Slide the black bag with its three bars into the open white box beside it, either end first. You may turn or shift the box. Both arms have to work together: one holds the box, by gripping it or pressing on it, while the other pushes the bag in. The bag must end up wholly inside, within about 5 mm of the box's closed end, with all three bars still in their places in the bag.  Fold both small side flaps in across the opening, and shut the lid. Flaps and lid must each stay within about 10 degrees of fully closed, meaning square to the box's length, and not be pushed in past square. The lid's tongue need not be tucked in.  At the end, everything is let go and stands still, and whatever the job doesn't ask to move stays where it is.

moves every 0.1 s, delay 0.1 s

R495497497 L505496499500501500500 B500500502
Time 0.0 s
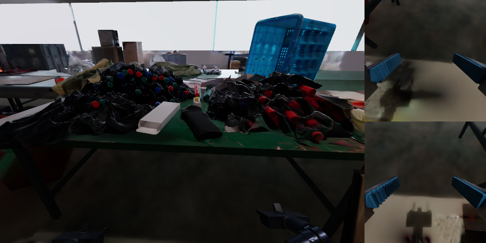C527 R604687371502568573600499498092e610644245 L397699358501568574600496502091e391647231 E500526

R491497493499499500500 L512494497500503501500
R481492487499498500500e511498495 L522486494500505501500
R472487481498497500500e513498494 L532478491499508501500
R462482475498495499500 L542471488499510501500
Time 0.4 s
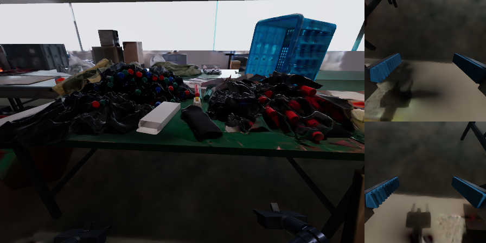C527 R597682367500568573600499501092e611644244 L403693357504568574600496498091e392648231 E500526

R456479471498495500500 L549465487500511501500
R452477469497494500500e495500497 L551462487500511501500
R452476469497495500500e497499501 L551460488499512502500
R453475471498495500474 L550458490499512502460
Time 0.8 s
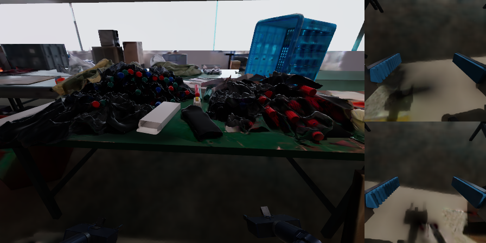C527 R577672355494570571600499509092e608644242 L424678351515569571598497482091e396648233 E500526

R453472474498494500474 L548455492500512501460
R452470479497494500491 L546453494500512501476
R451469482497494500500e476494527 L546452495500512501494
R450464486498493500500e475490534 L544451496500512501500
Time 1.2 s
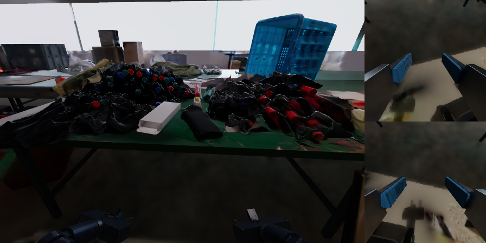C527 R557660344488573567598499518067e599644246 L444658348526570567594498465052e404646246 E500526

R452462489498493499500 L544450497500512501500
R453462490497493500500 L537457498500510501500
R452462490497493500500 L531465498501508501500
R459468492498495500500 L521476499501506501500
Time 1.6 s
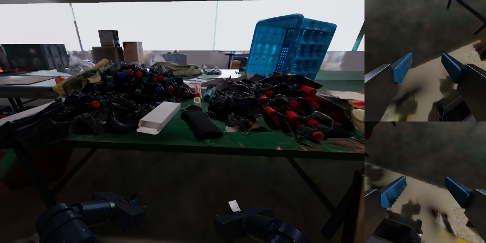C527 R536644339482575563596500528067e585638260 L461639347536570561588498452051e414640262 E500526

R466473493499495500500e480479526 L513485500501504501500
R477483494499497500500e492484522 L506494499
R488490497499498500500 L503498499
R495496499 Le496499504
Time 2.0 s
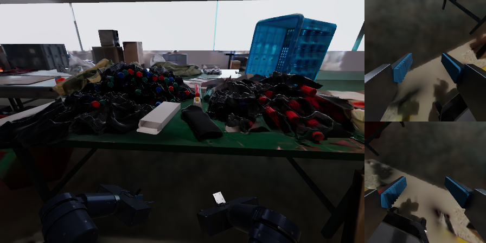C527 R523634337478576561594500534067e577631270 L466634347538570560585499448051e418637267 E500526

Le495499503
hold
hold
hold
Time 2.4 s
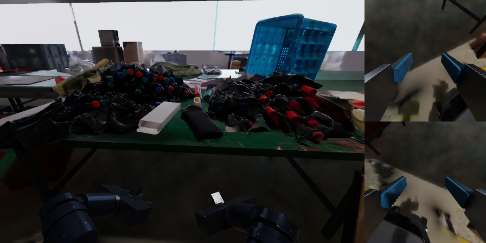C527 R522633336477576561594500535067e576629270 L466634347538571560585499447051e417636268 E500526

R500493500e499492500 L500493500e499492501
R500486500e499485500 L500486500e500485501
R500483500e500482500 L500483500e500482501
R500483500e500482500 L500483500e500482501
R500482500e500482500 L500482500e500482501
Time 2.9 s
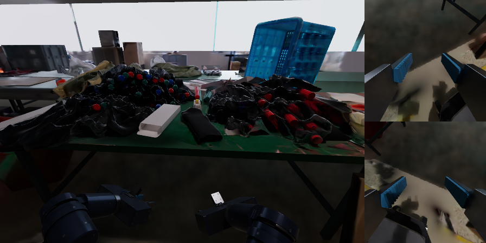C526 R523629339477576560594500535067e577625274 L467629350538570560585499448051e418632271 E500526

R500482500e500482500 L500482500e500481501
R500483500e502481497 L500483501e498480497
R500482500e502480497 L500482500e498479497
R500483500e501481499 L501482500e499480499
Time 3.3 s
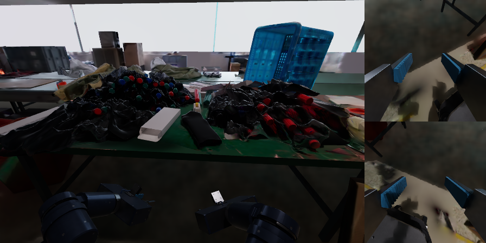C526 R525629343477576560594500535067e578626278 L469629353538570560585499447051e420633275 E500526

R500483500e500482500 L500482500e500481500
R500483500e500482500 L500482500e500482500
R500482500e499482500 L500483500e500482501
R500483500e501481497 L500483500e498481497
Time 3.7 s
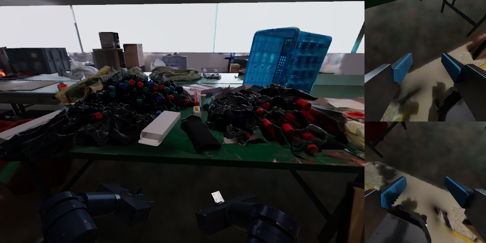C527 R524633343477576560593500536067e578630278 L468634353537571560585500448051e420637274 E500526

R500482500e502479497 L500482500e498479497
R500482500e500480499 L500483500e499481499
R500482500e500482500 L500483500e500482501
R500483500e500482500 L501482500e500482501
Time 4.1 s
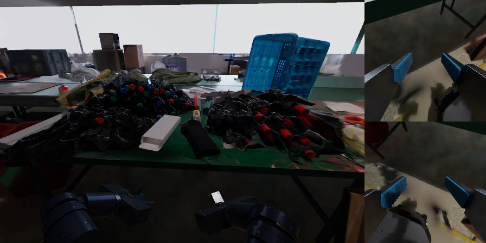C526 R524631341477576560594500535067e576627275 L467631351538571560585499447051e418634273 E500526

R500483500e502481497 L500483500e498480497
R500482499e502479497 L500482500e498479497
R500482500e501481499 L500483500e499481499
R500483500e500482500 L500482500e500482501
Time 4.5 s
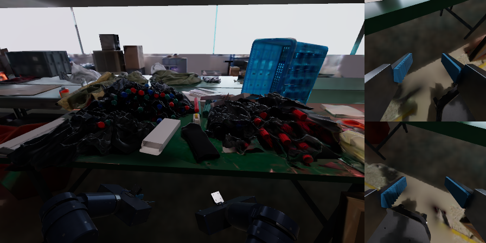C526 R524629339477577560594500535067e577626274 L468630350538570560585499447051e419632271 E500526

R500484500e502481497 L500483500e498480498
R500482500e502479497 L500482500e498479497
R500482500e500481499 L500482500e499481499
R500483500e500482500 L500483500e500482501
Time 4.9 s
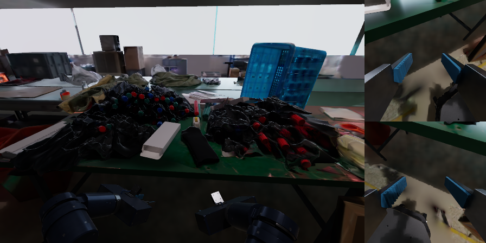C526 R525631338477577560593500536067e579628273 L469632348537571560585499448051e421635269 E500526

R500484500e502481497 L500484500e498481497
R500482500e502480497 L500482500e498479498
R500482500e500481499 L500482500e499480500
R500482500e500482500 L500482500e500482500
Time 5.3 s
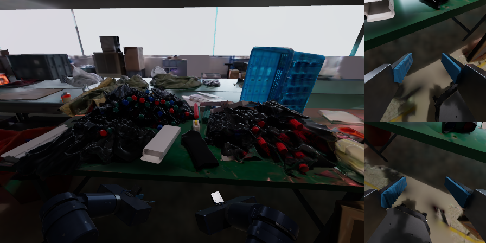C527 R528634343476576560593500537067e582631278 L472634352537570561586499449051e424637273 E500526

R500483500e500482500 L500482500e500482501
R500483500e502481497 L501483500e498481497
R500482499e502479497 L500482500e498479497
R500483500e501481499 L500483500e499481499
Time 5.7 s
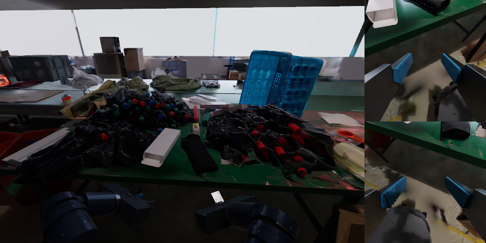C526 R522628337478576560594500534067e574625272 L466628348538570560585499447051e416631271 E500526

R500483500e500482500 L500483500e500482500
R500483500e502481497 L500484500e498481497
R500482500e502479497 L500482500e498479498
R500482500e500481499 L501482500e500481500
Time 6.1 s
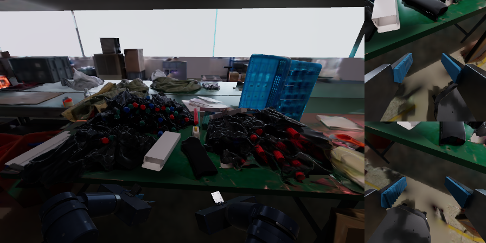C526 R527630343476576560593500537067e581627279 L471630353537570561586499449051e423633274 E500526

R500483500e500482500 L500482500e500482501
R500491500e502488497 L500490500e498488497
R501496500e502494497 L500496500e498493497
Re501497498 Le498497498
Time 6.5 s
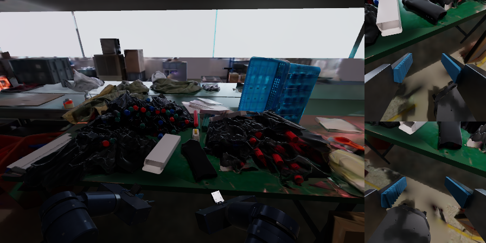C526 R521631339477576560593500536067e574628274 L465632349537570560585499448051e417635271 E500526

Re501497498 Le499497498
Re501498498 Le499497498
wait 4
B504503498
B508506496
B512509494
B515512493
B516513493
B516514493
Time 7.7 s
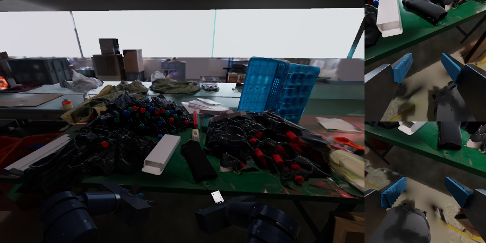C526 R521631339477576560593500536067e574628274 L465632349537570560585499448051e416635271 E500526

B516514492
B516514492
B516513492
B516513492
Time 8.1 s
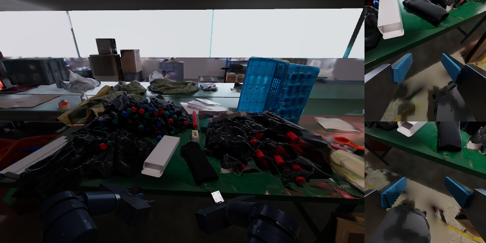C526 R522632339477576560593500536067e575629275 L465632349537570561586499448051e418635270 E500526

B516513493
B516513493
B516513492
B516514492
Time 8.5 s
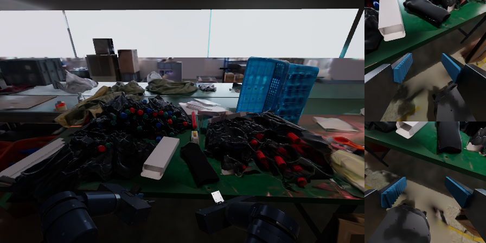C527 R524630337477576560594500535067e577627272 L468630347537570560585499448051e419634269 E500526

B516514492
B516514492
B517514493
B517513493
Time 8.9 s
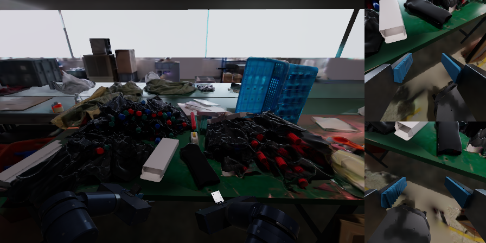C527 R524631341477576560593500536067e577628277 L467632351537570560585499448051e419635273 E500526

B517513493
B516513492
B516513492
B516514492
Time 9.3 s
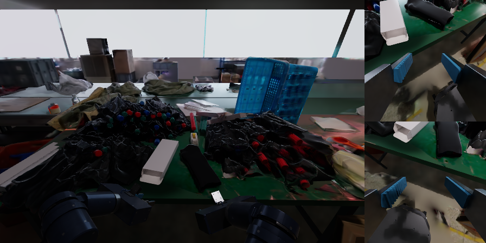C526 R524631338478576560594500535067e576628273 L467632349538570560585499447051e418635272 E500526

B516514492
B516514493
B516514493
B516513492
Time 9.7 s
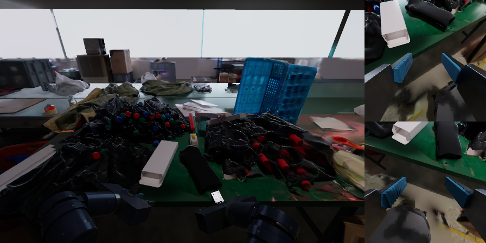C526 R525629342477576560593500536067e579626278 L469629353537570560585499448051e421633274 E500526

B516513492
B516513492
B516513492
B516514493
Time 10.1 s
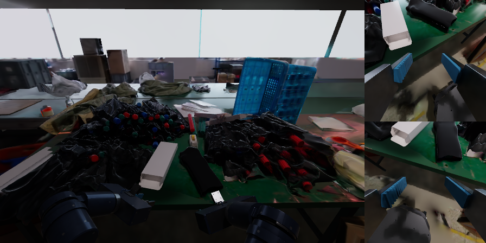C526 R521630337478576561594500534067e573627272 L465630349538570560584499446051e415634271 E500526

B516514493
B517514492
B517514492
B517513492
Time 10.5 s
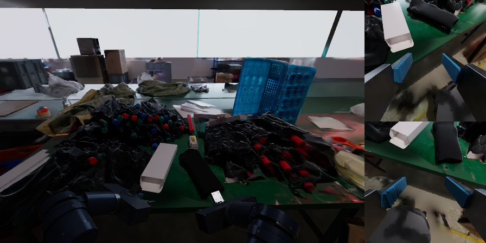C526 R526634340477576560593500536067e579631275 L470634350537570560585499448051e421637272 E500526

B516513492
B516513493
B516513493
B516514493
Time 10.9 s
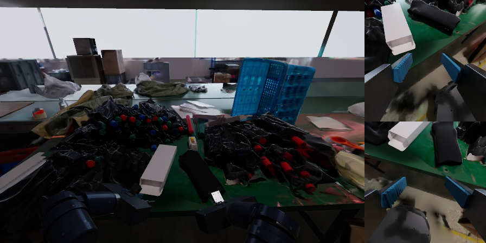C527 R528630343477576560593500536067e581627278 L472631353537570560585499448051e424634274 E500526

B516514493
B516514492
B516514492
B516513492
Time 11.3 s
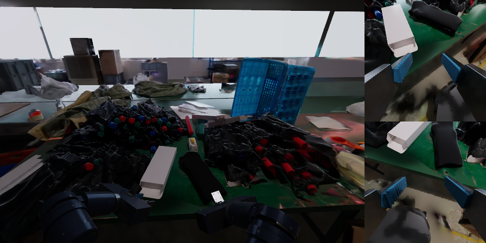C527 R526629345477576560593500536067e579626280 L470630355537570560586499448051e422633276 E500526

B516513492
B516513492
B516514492
B516514493
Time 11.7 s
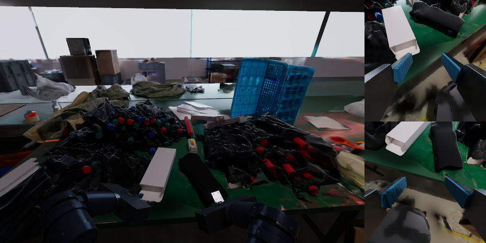C527 R524631340477576560594500535067e576628275 L468632351538570560585499447051e419635273 E500526

B516514493
B516514493
B516514493
B516513492
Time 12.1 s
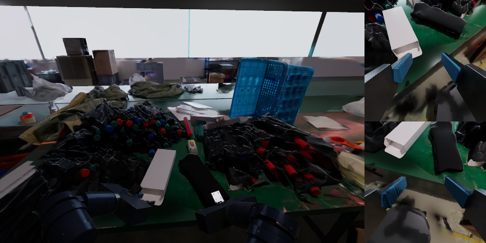C526 R528630340477576560593500536067e581627276 L472630350537570560585499448051e424634272 E500526

B516513492
B516513492
B516514492
B516514493
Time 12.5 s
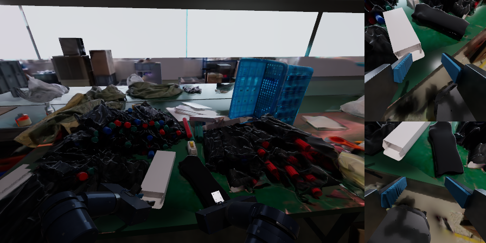C527 R519633338476576560593500537067e573630274 L463634347537570561586499449051e415637269 E500526

B516514493
B516514492
B516514492
B516514492
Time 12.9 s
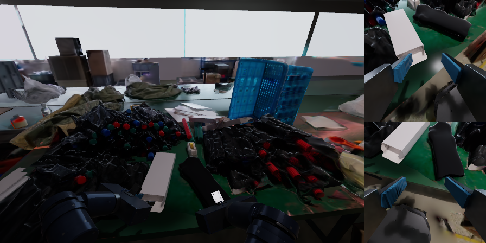C526 R523630341477576560593500536067e576627276 L466630351537570560585499448051e418634273 E500526

B516513492
B516513493
B516513493
B516514492
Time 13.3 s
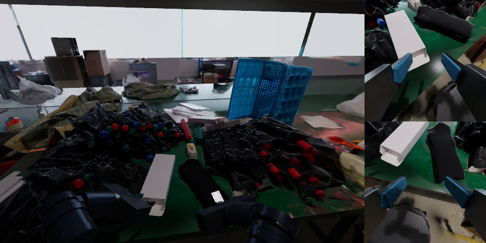C526 R525631340477576560594500535067e577628275 L469631350538570560585499447051e420634273 E500526

B516514492
B516514492
B516514492
B516514493
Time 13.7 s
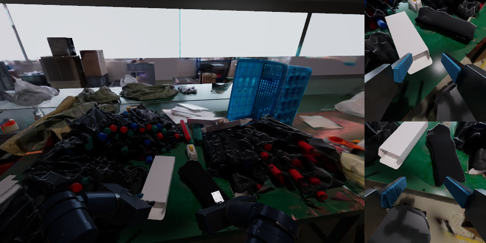C526 R519629339477576560593500536067e573626275 L463629349537570561586499448051e415632271 E500526

B516514493
B516514493
B516514492
B516513492
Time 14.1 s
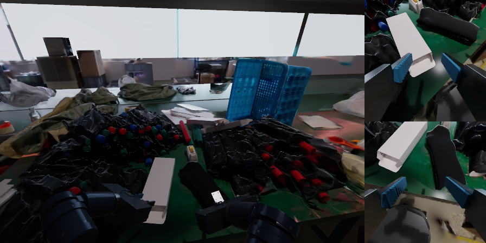C526 R525630342477576560594500535067e577627276 L469630352538570560585499447051e420634274 E500526

B516513492
B516513492
B516514492
B516514493
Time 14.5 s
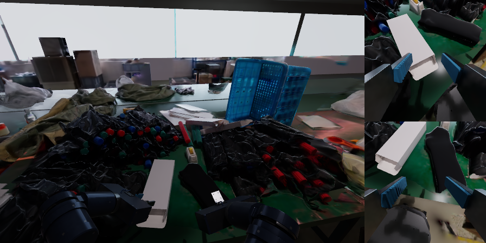C526 R523629339477576560593500536067e577626275 L467630349537570561586499448051e419633271 E500526

B516514493
B516514492
B516514492
B516514492
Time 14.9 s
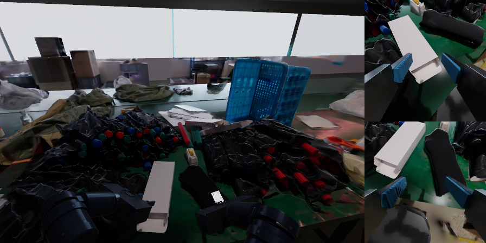C526 R519629340478576560594500535067e572626275 L463629351538570560585499447051e414632274 E500526

B516514492
B516514493
B516514493
B516514493
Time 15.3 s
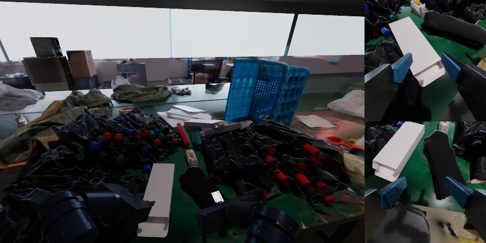C527 R524631340477576560594500535067e577628275 L468631350538570560585499447051e420635272 E500526

B516513492
B516513492
B516513492
B515514492
